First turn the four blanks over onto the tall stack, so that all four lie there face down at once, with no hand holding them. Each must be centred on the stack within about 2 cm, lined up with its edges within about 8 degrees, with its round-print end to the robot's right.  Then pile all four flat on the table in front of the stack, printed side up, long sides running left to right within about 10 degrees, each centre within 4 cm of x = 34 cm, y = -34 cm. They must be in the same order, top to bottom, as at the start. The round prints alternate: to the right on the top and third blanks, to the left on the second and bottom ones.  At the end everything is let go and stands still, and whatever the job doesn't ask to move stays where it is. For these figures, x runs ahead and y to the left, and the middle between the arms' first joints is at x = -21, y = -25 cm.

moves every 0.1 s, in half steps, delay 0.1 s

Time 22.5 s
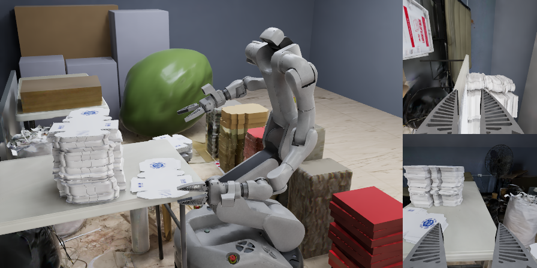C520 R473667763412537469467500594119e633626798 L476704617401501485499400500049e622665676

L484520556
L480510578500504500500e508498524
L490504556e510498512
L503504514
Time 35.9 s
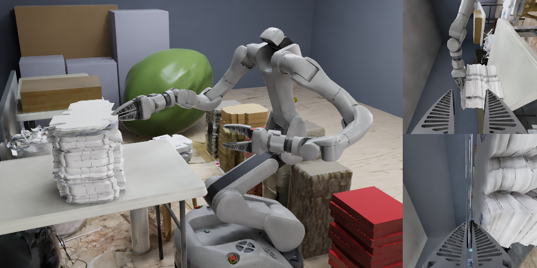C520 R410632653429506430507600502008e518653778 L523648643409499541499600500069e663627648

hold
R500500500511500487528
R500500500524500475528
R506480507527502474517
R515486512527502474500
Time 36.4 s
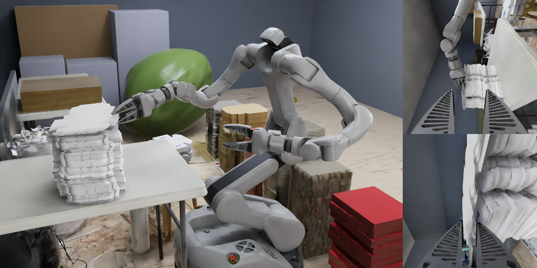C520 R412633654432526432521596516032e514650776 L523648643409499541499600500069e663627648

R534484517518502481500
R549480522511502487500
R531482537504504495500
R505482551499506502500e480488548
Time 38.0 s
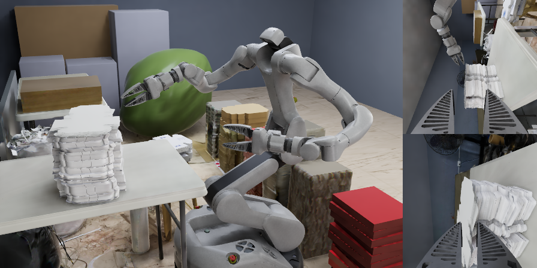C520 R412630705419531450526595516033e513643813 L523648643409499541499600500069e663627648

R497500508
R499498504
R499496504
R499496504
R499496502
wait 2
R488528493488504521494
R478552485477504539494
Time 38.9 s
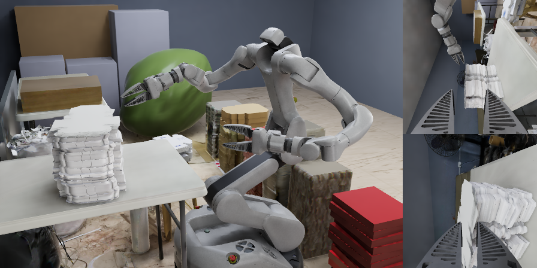C520 R409627706416522450518598511031e517645814 L523648643409499541499600500069e663627648

R494580487485502524490
R492560486493500514495e549538484
R480532480493500514500
R472522477494500511500
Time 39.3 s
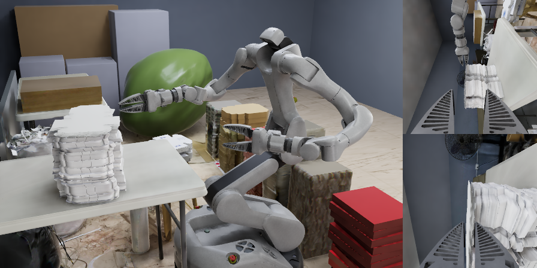C520 R405638703413502450502600502022e527653812 L523648643409499541499600500069e663627648

R470516476495500507500
R481504482
R495502490
R502502494
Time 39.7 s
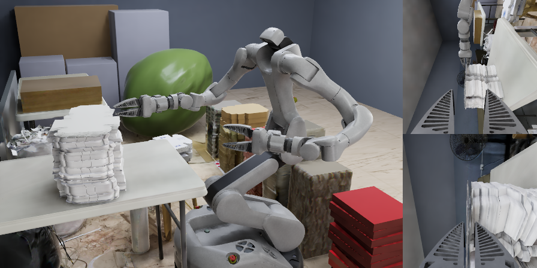C520 R402639701413499451499600500022e528655808 L523648643409499541499600500069e663627648

R502502494
R502502494
R502504494
R501504496
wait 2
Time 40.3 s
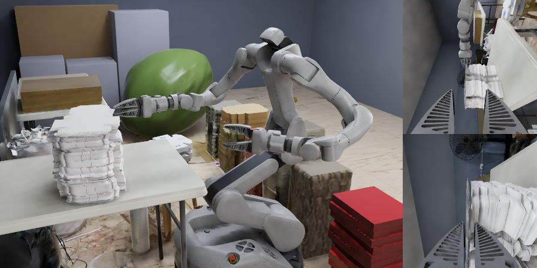C520 R402639701413500450500600500022e528655808 L523648643409499541499600500069e663627648

hold
R501500498500500500478
R501500498500500500478
R500498500500500500494
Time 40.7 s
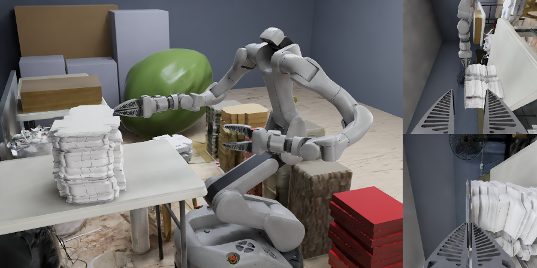C520 R402639700413500450500600500001e528655808 L523648643409499541499600500069e663627648

hold
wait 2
R499496502
R499492502
R502492505500496500499
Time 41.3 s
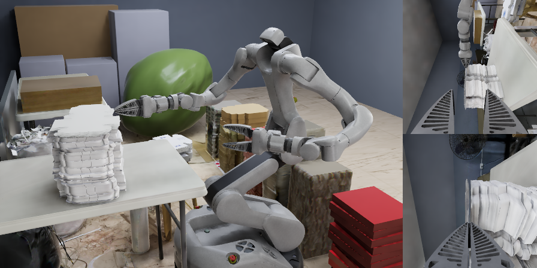C520 R402639700414500450500600500001e528655809 L523648643409499541499600500069e663627648

R505494508500492500499
R515500512500486500499
R520504516502482501499
R520510516502484501499
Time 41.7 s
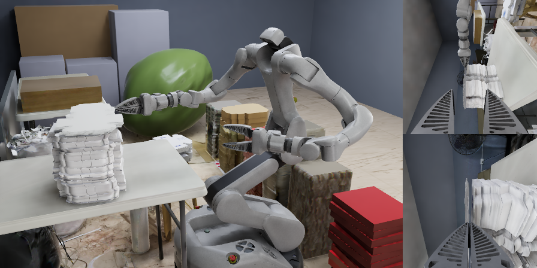C520 R404638702418500443500600500001e528652815 L523648643409499541499600500069e663627648

R517514513502486501499
R511512506500492500499
R505508504
R501504503
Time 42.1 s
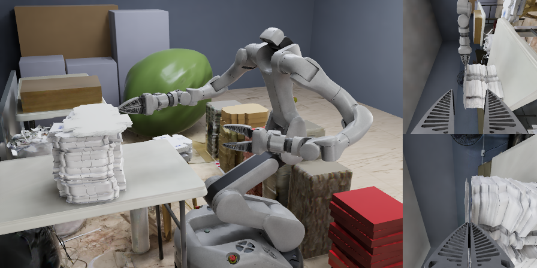C520 R406639704422500438499600500001e529650821 L523648643409499541499600500069e663627648

hold
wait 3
R504502501500500500521
R505502504500500500521
R513498511500502500516
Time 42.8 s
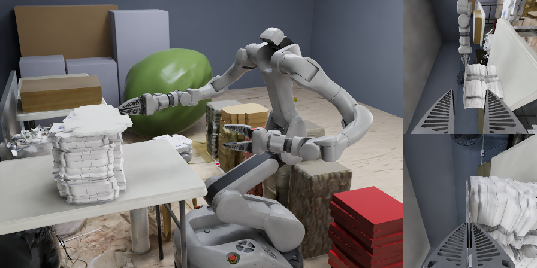C520 R407640704422500438500600500018e530650821 L523648643409499541499600500069e663627648

R517498519500504500500
R523498506503512499500
R529496491503518499500
R542484432498524499500
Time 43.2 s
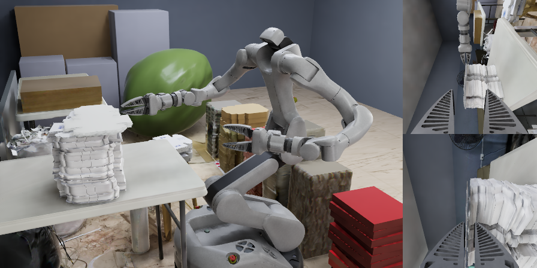C520 R413641703417502445500600503020e532654812 L523648643409499541499600500069e663627648

R548476387496532501500
R534462389491528501500e500552313
R520462409491524501500e514530335
R511490429496518499500
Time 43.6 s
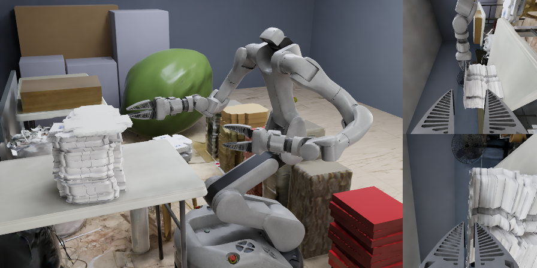C520 R419638686408500460500600502020e533661791 L523648643409499541499600500069e663627648

R501492439496514499500
R490490462496510501500
R490492475497506501500e513498452
R493492491e511500476
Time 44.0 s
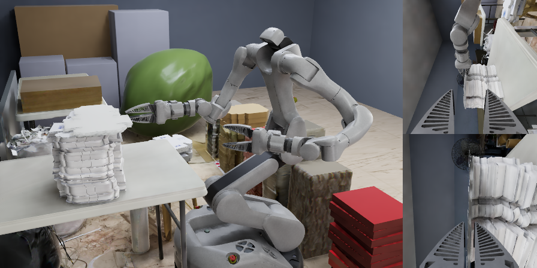C520 R418637677406500466500600501020e534661775 L523648643409499541499600500069e663627648

R500498494
hold
hold
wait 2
R506498500500500500479
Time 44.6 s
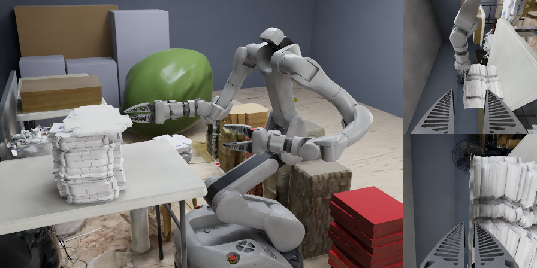C520 R418637677406500467500600500020e535661772 L523648643409499541499600500069e663627648

R508498501500502500479
R513496500500502500495
R516492504
R524492509e525508501
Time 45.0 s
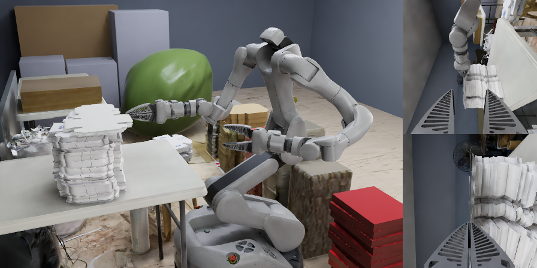C520 R421635677405499468499600501001e537662772 L523648643409499541499600500069e663627648

R533492514e535512504
R526502505
R510504502
hold
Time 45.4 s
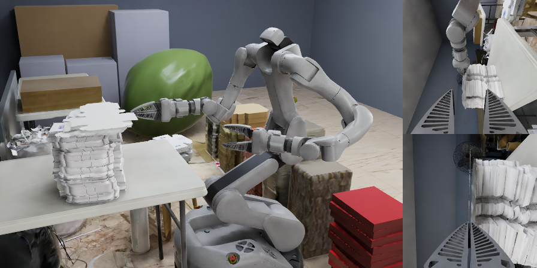C520 R424635678405500468500600501001e540663773 L523648643409499541499600500069e663627648

hold
hold
R511484504
R523474508
R548462531501488504499
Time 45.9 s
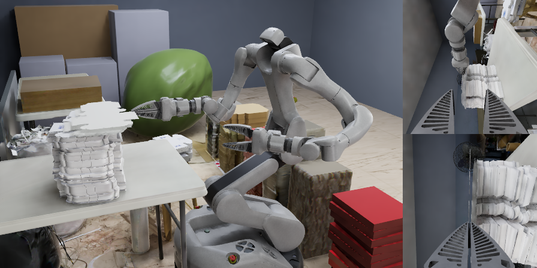C520 R426632680405500468499600500001e541663778 L523648643409499541499600500069e663627648

R569460549504474508499
R563474578509464516499e511492702
R547482570510468519499e514476688
R548498573511466521499
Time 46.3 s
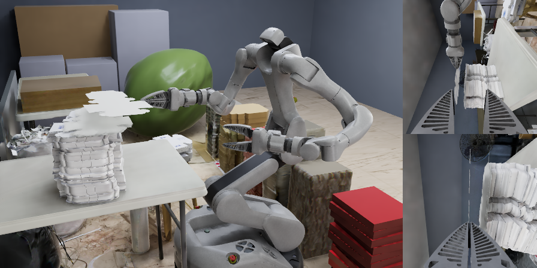C520 R438623693416490447488599501001e542659808 L523648643409499541499600500069e663627648

R546494560510468519499
R565502577516486527499
R581510587519502537499
R581534604523516542499e591454578
